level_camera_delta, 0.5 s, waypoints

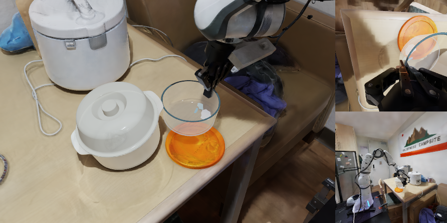R 109 653 703, -15 98 -11, -72 -18 -67, 5. Camera 758, 0 72 70, 100 0 0

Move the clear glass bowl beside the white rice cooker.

R462511667499499498495
